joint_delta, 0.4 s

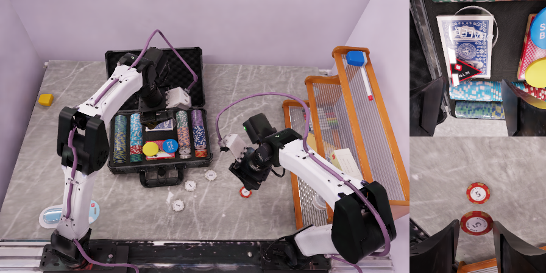R joints 26 79 53 -51 -13 -32, 206 -181 87, 9 29 -95, 86 -50 -7, 39. L joints -24 128 118 -72 13 63, 416 122 106, 5 -26 -96, -100 -6 -4, 67. Camera -166 1 953, 52 -5 -86, -1 -100 5

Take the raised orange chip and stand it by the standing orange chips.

R518547574468430440487 L480270227665570633486
